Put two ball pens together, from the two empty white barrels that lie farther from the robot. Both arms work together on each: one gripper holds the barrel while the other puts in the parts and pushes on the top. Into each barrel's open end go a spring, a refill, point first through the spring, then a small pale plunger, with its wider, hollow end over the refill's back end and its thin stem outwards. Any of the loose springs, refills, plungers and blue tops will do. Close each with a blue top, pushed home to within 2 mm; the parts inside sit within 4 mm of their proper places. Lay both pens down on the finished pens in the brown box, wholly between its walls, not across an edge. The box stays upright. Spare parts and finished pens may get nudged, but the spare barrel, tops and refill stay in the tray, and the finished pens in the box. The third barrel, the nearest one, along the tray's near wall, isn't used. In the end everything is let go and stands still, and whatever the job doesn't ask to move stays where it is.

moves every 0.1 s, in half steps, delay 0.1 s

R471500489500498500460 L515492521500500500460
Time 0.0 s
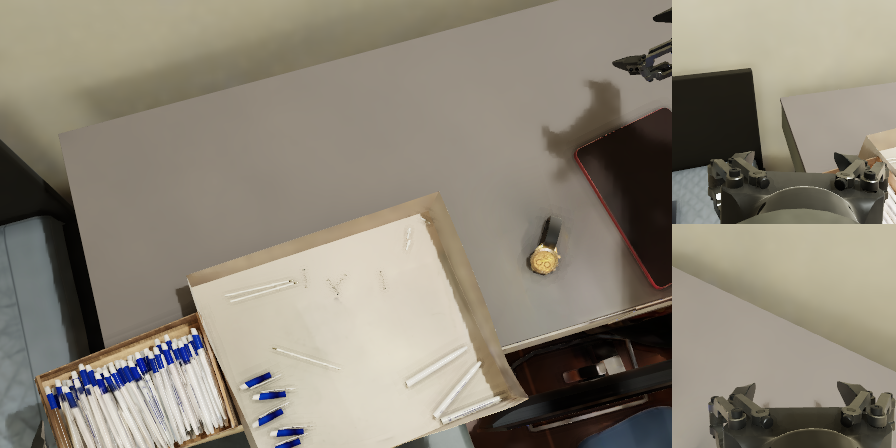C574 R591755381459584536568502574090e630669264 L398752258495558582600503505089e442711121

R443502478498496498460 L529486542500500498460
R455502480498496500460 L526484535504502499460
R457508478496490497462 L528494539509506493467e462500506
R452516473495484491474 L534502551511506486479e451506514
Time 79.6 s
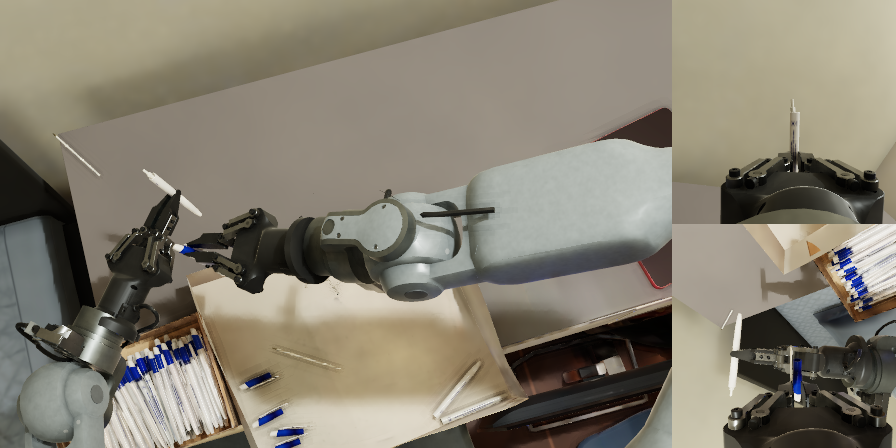C574 R447740312416552516479496402011e591656305 L443758330537505593582451470009e427746175

R464454579502510523490
R466468569501508518490
R463474561501508518490
R477484537500504512490
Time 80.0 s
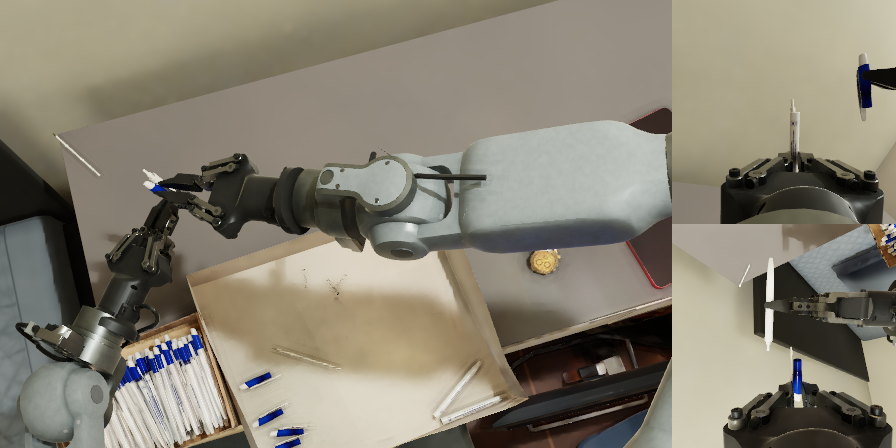C574 R439732327410538522473494404011e590659306 L443758330537505593582451470009e427746175

R477500526500504510490
R470504533502504513490
R470510531500504510490
R475506526501504508490
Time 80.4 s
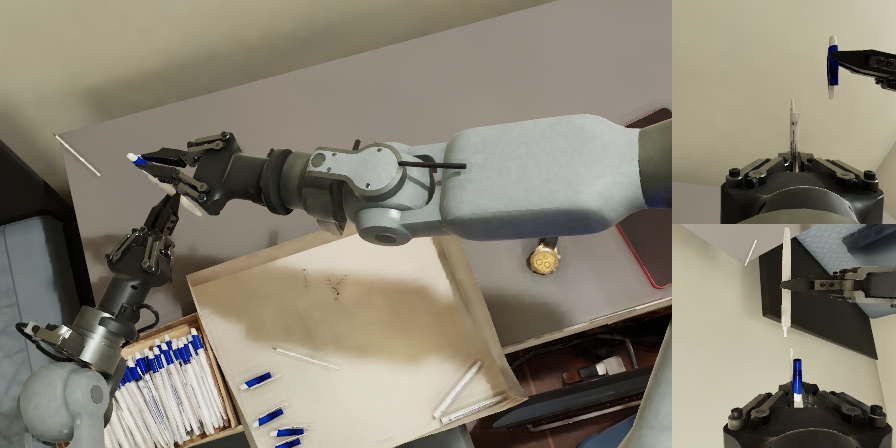C574 R434733333408531525471492405011e586663308 L443758330537505593582451470009e427746175

R483502515501502506490
R486508510
R489510506500500502490
R489510502499500504490
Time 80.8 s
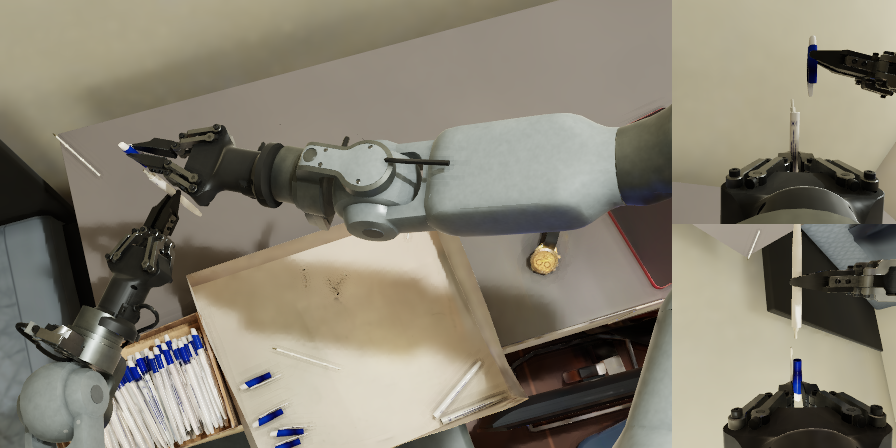C574 R432735335408529526470491405011e582666310 L443758330537505593582451470009e427746175

R489510502
R489512502
R489508504502502502490
R491506503
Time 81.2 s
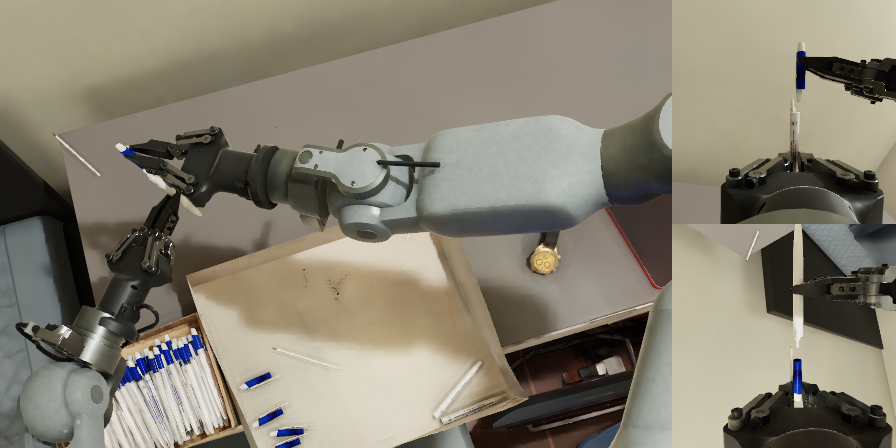C574 R430737336408527527470491405011e580668310 L443758330537505593582451470009e427746175

R494504501
R496498501
R498494502
R498494502
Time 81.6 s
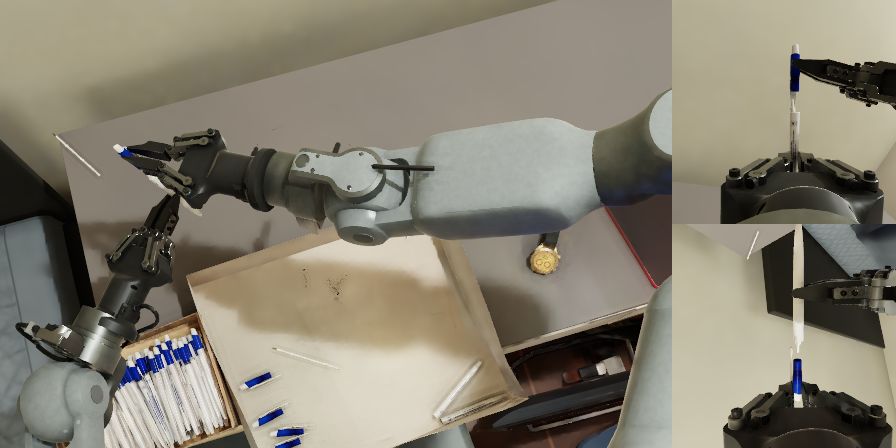C574 R430738336408527527470491405011e579669311 L443758330537505593582451470009e427746175

R498494502
R498494502
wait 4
R500504500
R500510498
R502512498
R505514497
